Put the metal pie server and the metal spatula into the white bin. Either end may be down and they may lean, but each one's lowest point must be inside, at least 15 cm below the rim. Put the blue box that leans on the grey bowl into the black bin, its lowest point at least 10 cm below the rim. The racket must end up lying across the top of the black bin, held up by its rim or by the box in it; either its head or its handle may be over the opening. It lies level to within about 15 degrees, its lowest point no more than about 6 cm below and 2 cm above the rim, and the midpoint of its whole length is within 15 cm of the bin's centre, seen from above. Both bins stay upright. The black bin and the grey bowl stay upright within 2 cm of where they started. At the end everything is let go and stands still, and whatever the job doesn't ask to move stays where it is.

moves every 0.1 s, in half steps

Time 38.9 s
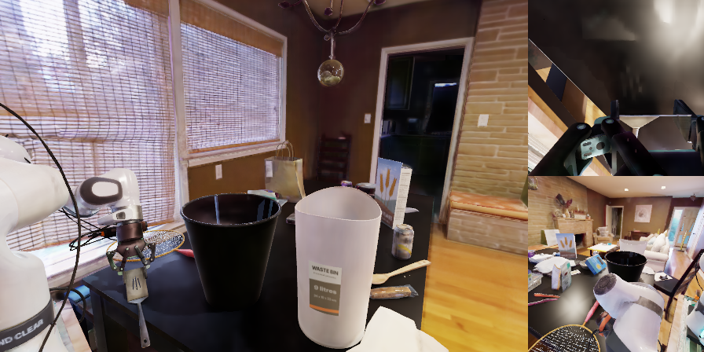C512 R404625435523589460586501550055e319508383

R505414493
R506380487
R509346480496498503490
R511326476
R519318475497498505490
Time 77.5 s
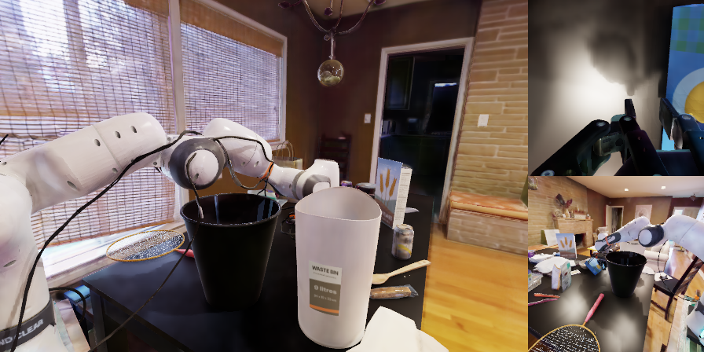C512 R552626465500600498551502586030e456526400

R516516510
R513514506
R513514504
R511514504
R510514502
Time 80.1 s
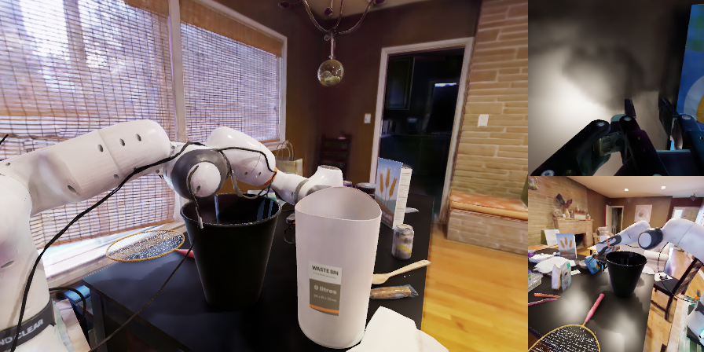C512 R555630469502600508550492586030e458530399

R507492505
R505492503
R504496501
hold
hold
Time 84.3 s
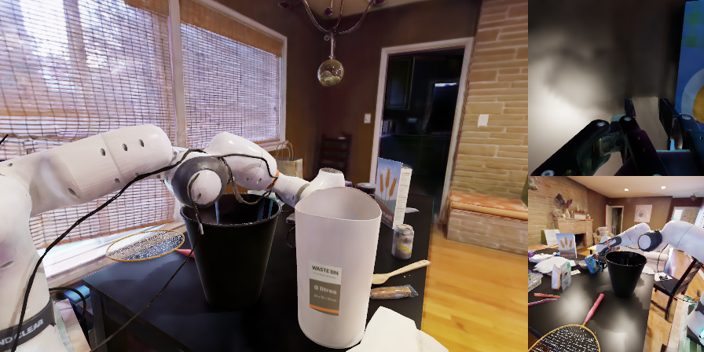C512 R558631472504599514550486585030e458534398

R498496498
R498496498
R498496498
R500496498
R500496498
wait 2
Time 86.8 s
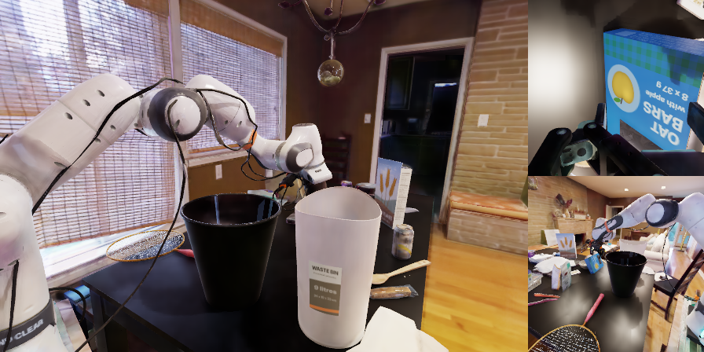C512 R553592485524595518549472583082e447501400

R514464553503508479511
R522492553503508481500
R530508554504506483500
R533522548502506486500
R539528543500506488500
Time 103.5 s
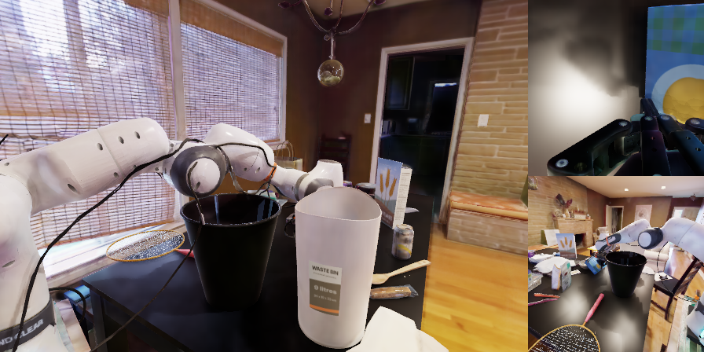C512 R557625470504600508552491585000e457529399

R505518509508500497500
R503518510508500499500
R501520508506498499500
R501520508506498499500
R501520508506498499500
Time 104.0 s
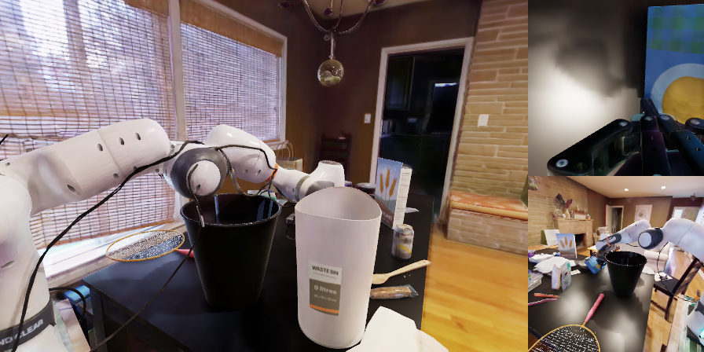C512 R558625472505599512551487585000e458530399

R501520508506500499500
R499520508506500499500
R499518506
R497516505
R496510503
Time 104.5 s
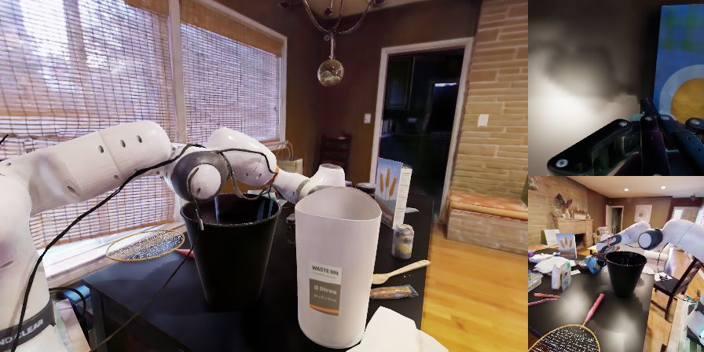C512 R559628472505599515552485584000e458531398

R496504503
R498496502
R498492502
R498492502
R498492500
R498492500
R498492500
R498492500
R498494498
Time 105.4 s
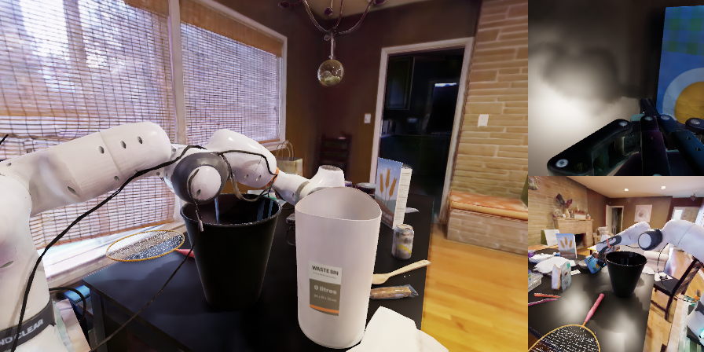C512 R559629473506599515551484584000e458532398

R498494498
R497498496
R495500497
R495502497
R495502497
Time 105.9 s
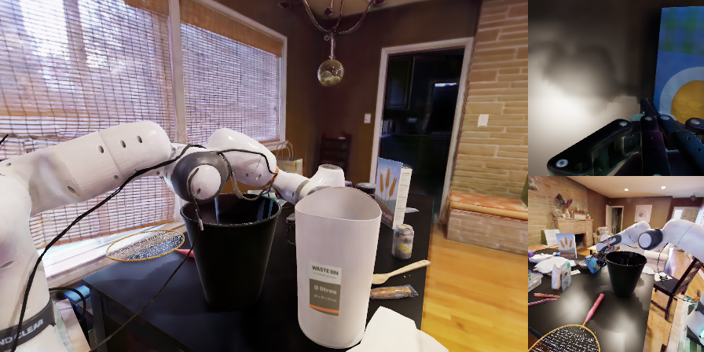C512 R559628473506599515551484584000e458531398

R495502497
R497502496
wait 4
R502500500
R502502502502500500500
R505504503504500499500
R505506505
R507506507508500499500
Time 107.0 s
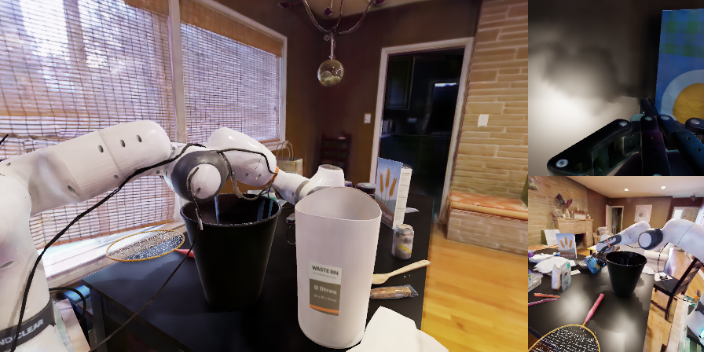C512 R558628473505599515551484584000e458531398

R507508509508500499500
R510510511510500499500
R510510511510500499500
R510512513510500497500
R510512513510500497500
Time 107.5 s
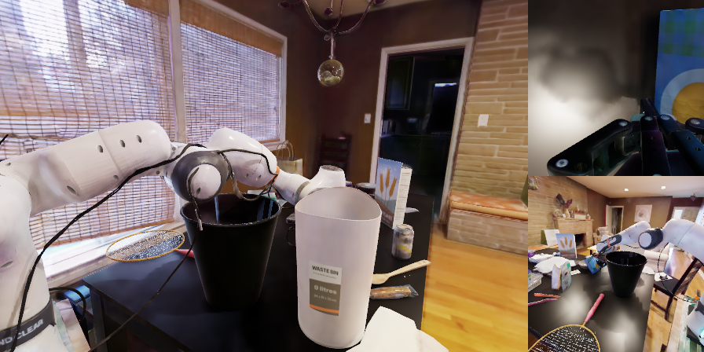C512 R559628474505598518551482584000e458531398

R510512511510500497500
R507510509508500499500
R507510509506500499500
R507508507
R507508507
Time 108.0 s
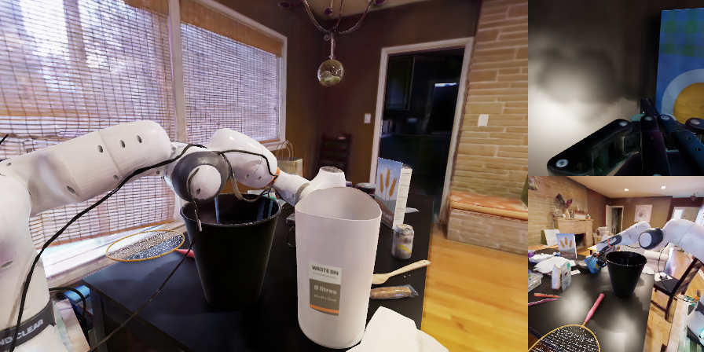C512 R559629474506598519551481584000e459531398

R507508507
R507508507
R505508505
R505506505
R505502503
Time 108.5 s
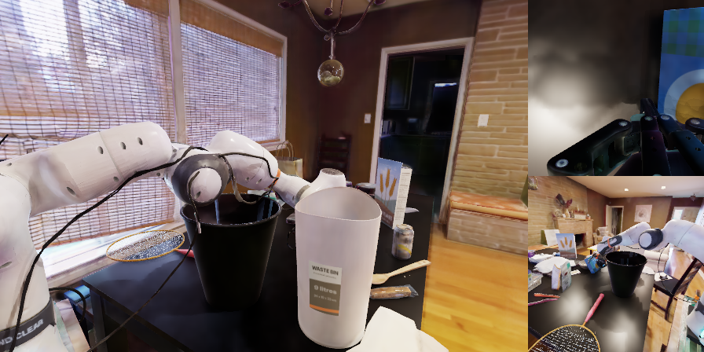C512 R559630475506598521551479584000e459532397

R505500503
R504498501
hold
hold
hold
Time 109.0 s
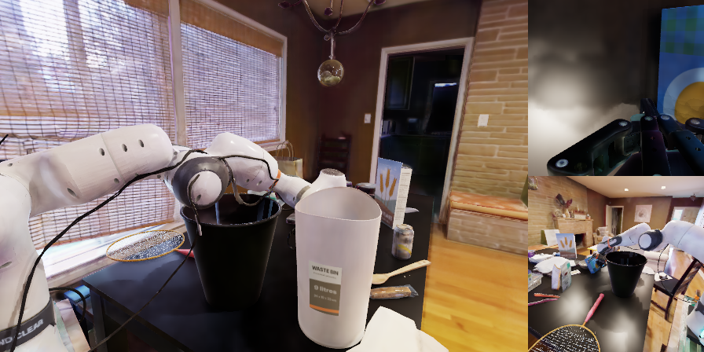C512 R560630475507597522551478583000e459533397

R498498498
R496498499
R496498499
R496498499
R496498499
R496498499
R496498499
R496498499
R498498498
R497498496
R497498496
R497498496
R497494496
R499490496
R500486498
R500484498
R502484498
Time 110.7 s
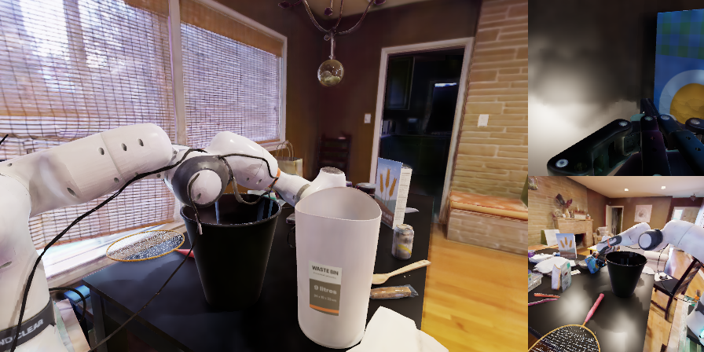C512 R560629476506597522550478584000e459533398

R502486498502500500500
R504490499
R504494499504500499500
R504498501
R505502503506500499500
R505504505508500499500
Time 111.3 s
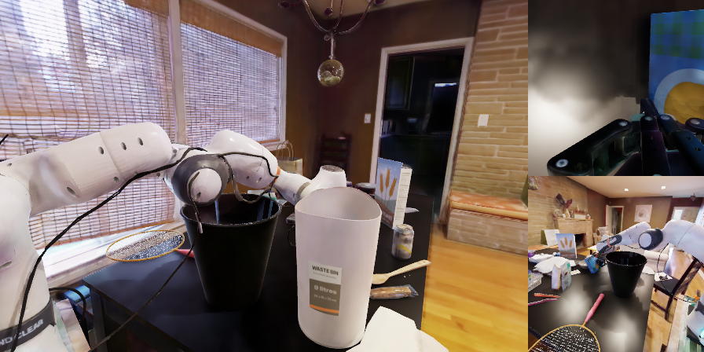C512 R560627476507597522550478584000e459532398

R507504507510500499500
R509506507510500499500
R509508509510500499500
R509508509510500497500
R509508509510500497500
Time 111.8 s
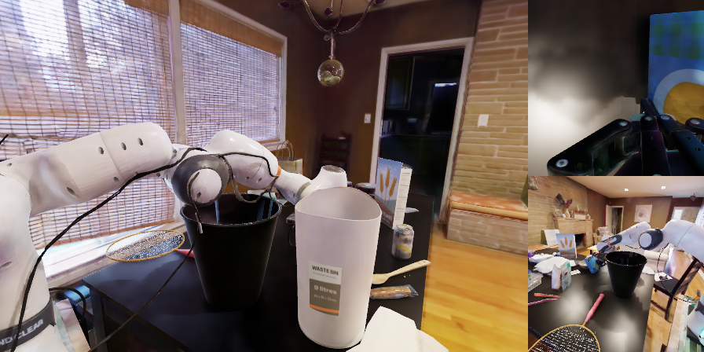C512 R560627476506597523550477584000e459532397

R509508509510500497500
R509508509510502497500
R509508509508502497500
R507508505506502497500
R505506503
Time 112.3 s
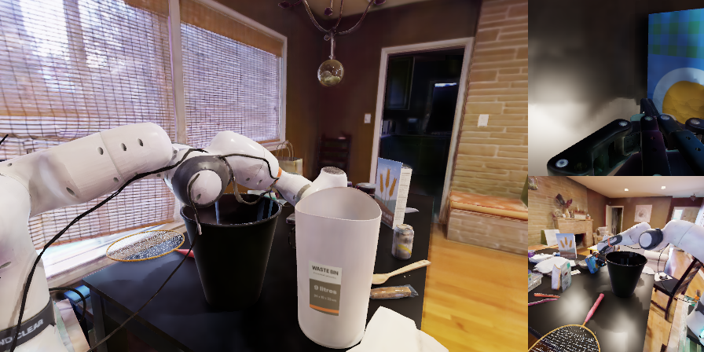C512 R561628477507596526550474583000e459532397

R502504502
hold
hold
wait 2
R502500502502500500500
R503502504
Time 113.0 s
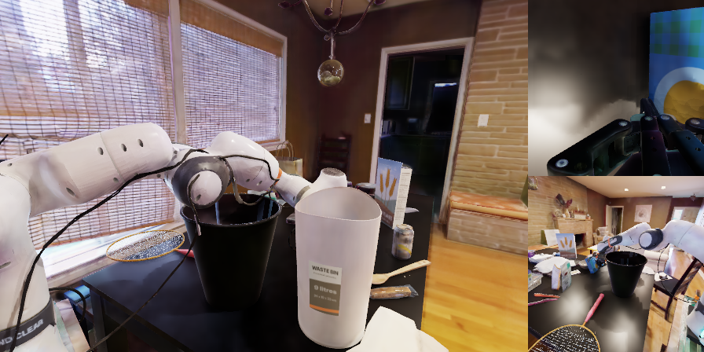C512 R561628478508596527550473582000e459532397

R503504506504498499500
R505504505
R505506507506500499500
R507506507506500497500
R507506509506500497500
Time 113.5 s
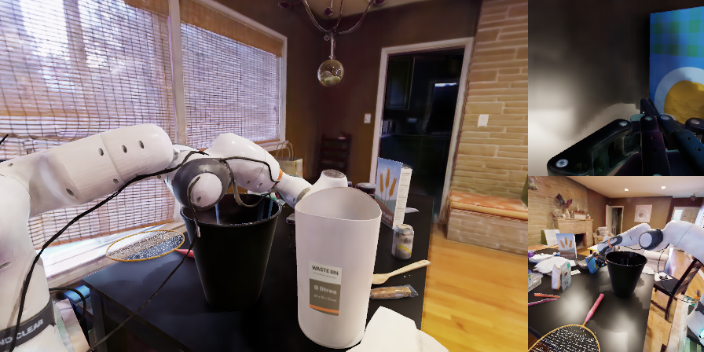C512 R562629478508595529550471582000e460533396

R505506507
R505506507506500499500
R505504507
R505504507
R505502505
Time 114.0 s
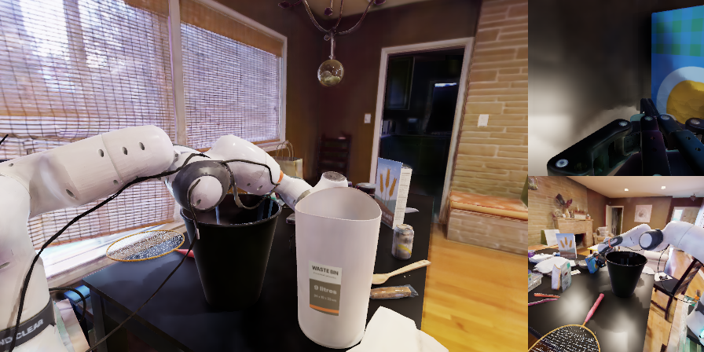C512 R562630479509595531550469581000e460534396

R505502505
R505500505
R505500505
R505500505
R503500504
hold
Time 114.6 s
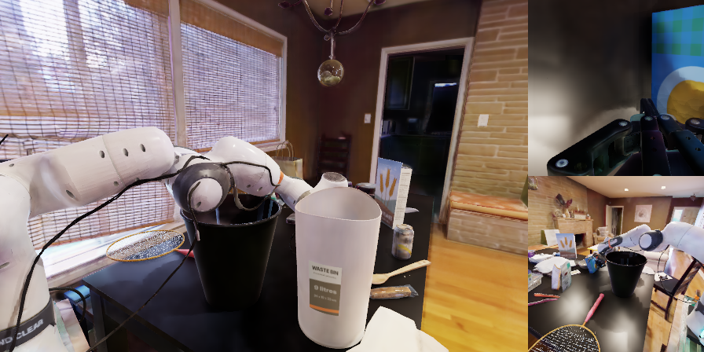C512 R562630480509594532549468581000e460535396

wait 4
R497496494496500501500
R495492491492500501500
R492488487490500501500
R489484481486500502500
R485470480482502499500
R483456478479502497500
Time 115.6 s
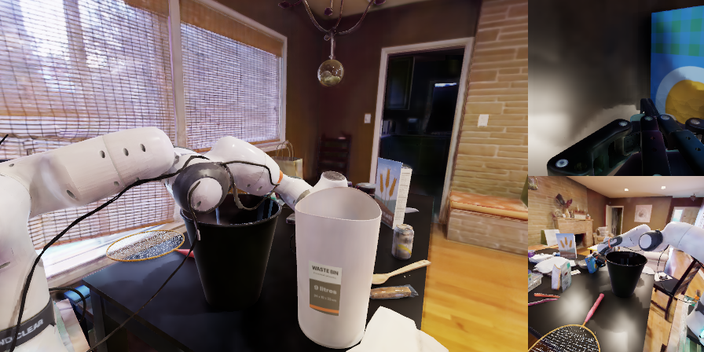C512 R563629480510594531548468581000e459534397

R477438479476506491500
R472426476474508488500
R470420472471510484500
R469418468473510482500
R465410467475510483500
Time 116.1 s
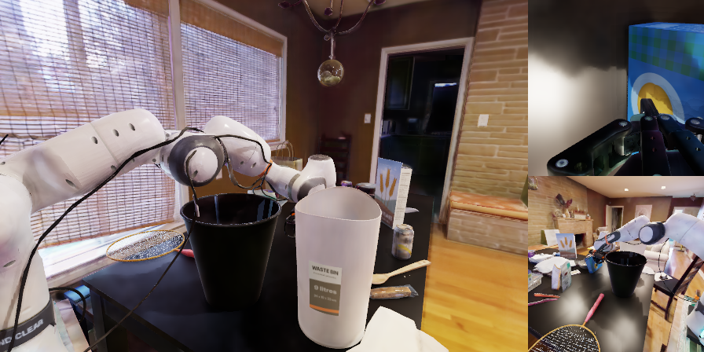C512 R560617483519596522547471584000e455522401

R462406465478510485500
R459396468478510489540
R455390470480510489540
R461396484482510490540
R466404491485512492540
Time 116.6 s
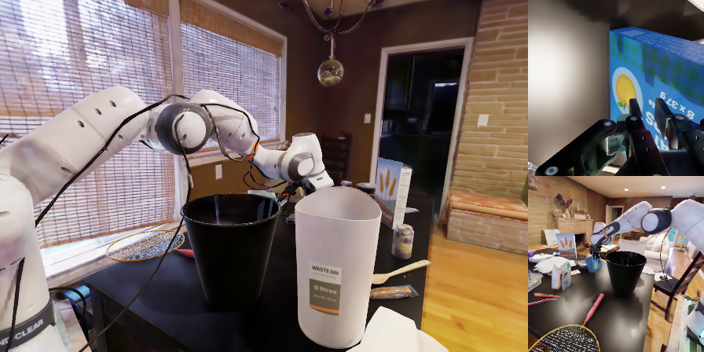C512 R556598487527595516546472585025e448509403

R480422503487512494540
R494436513489510494540
R507454523491510493540
R519468532493510491540
R527490532496510488532
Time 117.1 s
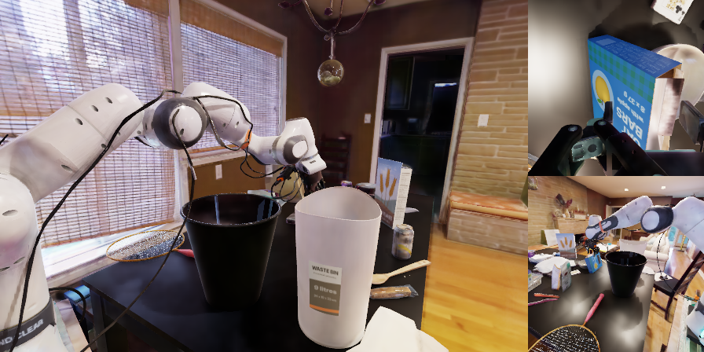C512 R554587495530594516546471584070e445508406

R531510534498510488523
R530520524498510488515
R529520516498508488506
R525510504497508490500
R522500497497508490500
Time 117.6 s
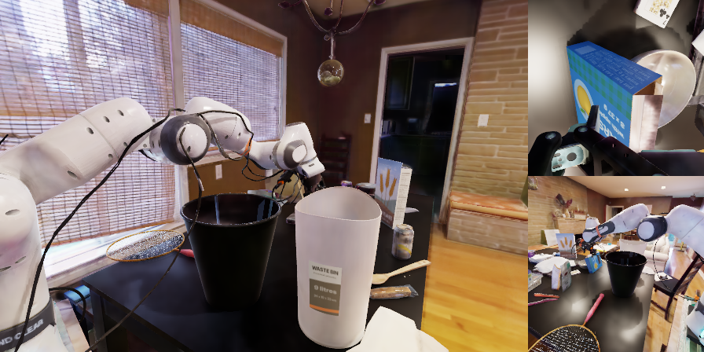C512 R556590502533593518546468583088e447516409

R519494491497508492500
R516492487495508493500
R516494485495508493500
R514496484495508495500
R510498486495506495500
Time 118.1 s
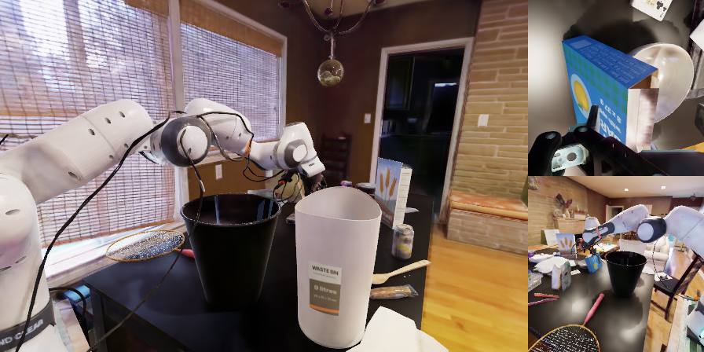C512 R558590501536592516547467582088e447517409

R505500491
R501500496
hold
hold
hold
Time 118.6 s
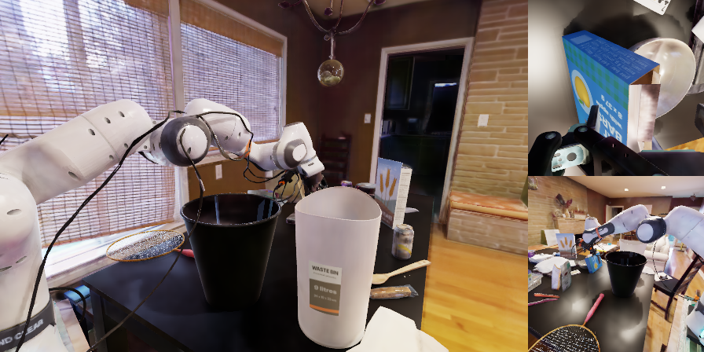C512 R558590501537592515548467582088e446517410

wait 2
R498518498
R498532498
R498548498
R500558500
R500554502
R502548502
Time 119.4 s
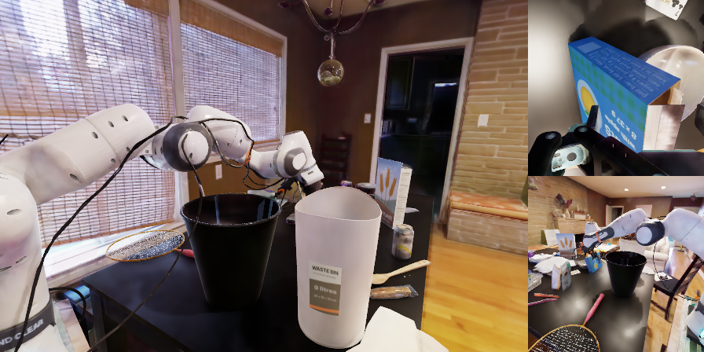C512 R558598500536592514548469582088e447520410

R502538502
R503530504
R503524504
R505520503
R505512503
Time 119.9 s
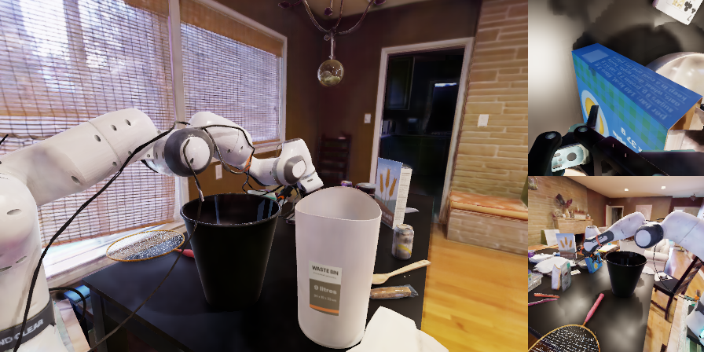C512 R557604500536592514548469582088e447523410

R505506503
R505500503
R505498503
R505498503
R505498503
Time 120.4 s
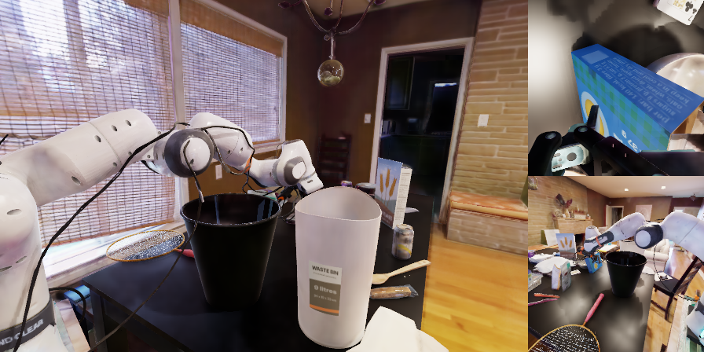C512 R558605500537592514548468582088e447523410

R505498503
hold
hold
hold
R499502494
R494504489498500502500
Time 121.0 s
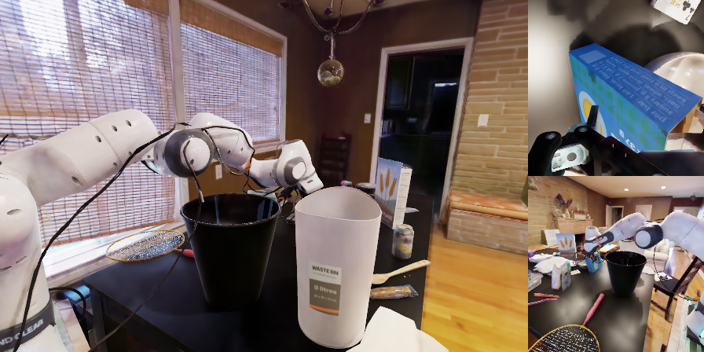C512 R558605500537592515548467582088e447524410

R491502483
R487498478495500505500
R484494476495500505500
R482488472495500505500
R477484471493500507500
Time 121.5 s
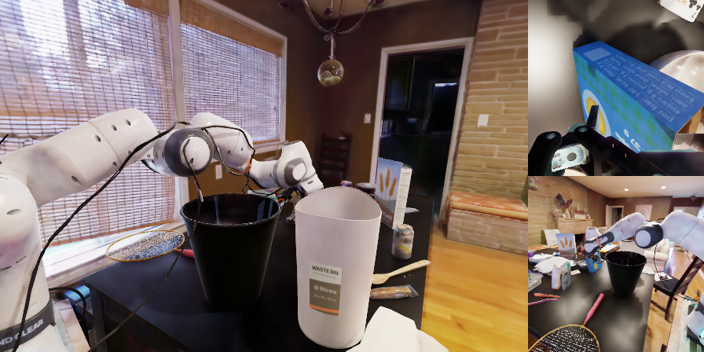C512 R558605499537592514548469582088e447523410

R475480467493500507500
R473480466493500507500
R470482464491498507500
R468484464491498507500
R466486465491498509500
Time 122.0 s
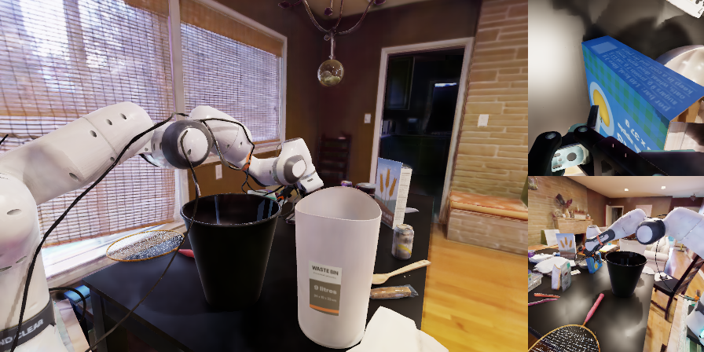C512 R557604496537592512548470582088e447519410

R466488465491498509500
R466488465491498509500
R469490470491498507500
R472490474493498507500
R472490478493498507500
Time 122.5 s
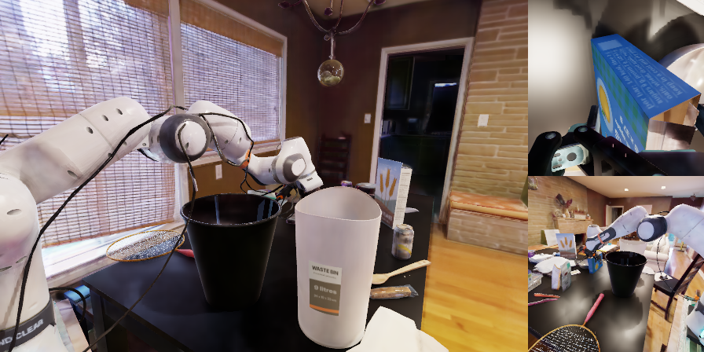C512 R556603494535593510549472583088e446515409

R475492481493498507500
R475492481495498507500
R475492483495498507500
R477492483495498505500
R480494487495498505500
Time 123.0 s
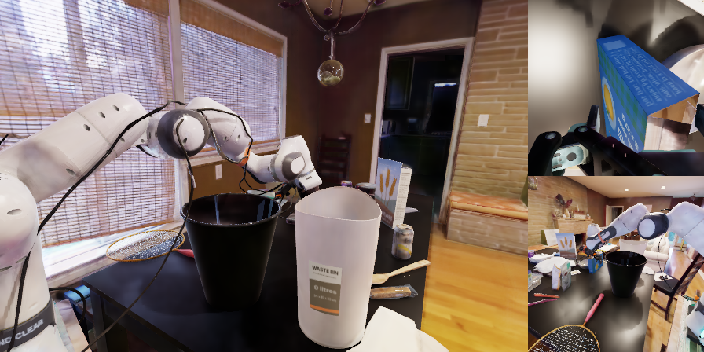C512 R554602492534594509549474583088e445512409

R486500490497498505500
R493502495
R500506498
R504506501
R505504503
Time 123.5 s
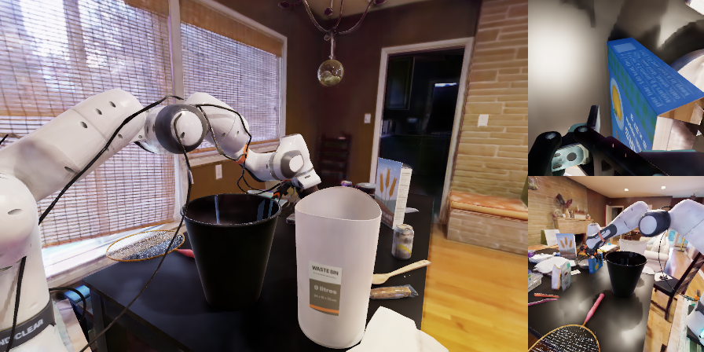C512 R552602491532594507549477584088e445510408

R505502505
R505502505
R505502505
R505502505
R505502505
R505502505
R505502505
R505502505
R505502505
R505502505
R503502504
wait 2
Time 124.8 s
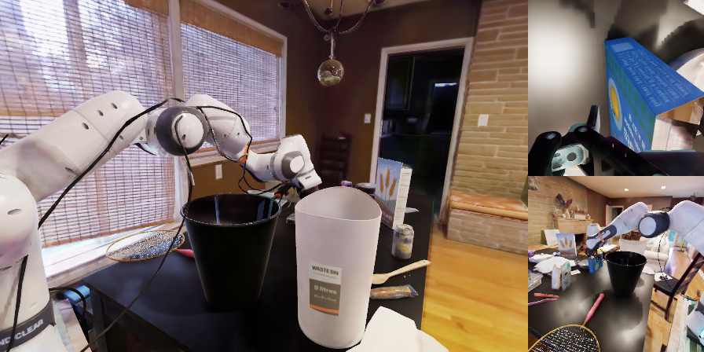C512 R553602491532594508549476584088e445511408

hold
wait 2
R505498493498498502500
R510496488497498507500
R515494482496498511500
R519492479494498513500
